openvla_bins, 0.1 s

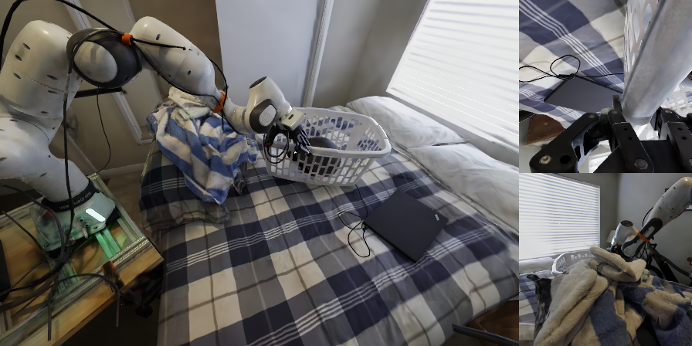R 207 -91 791, 62 58 53, 19 -76 62, 31. Camera 732, 1 -72 -69

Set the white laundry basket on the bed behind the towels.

133 122 135 130 124 121 1
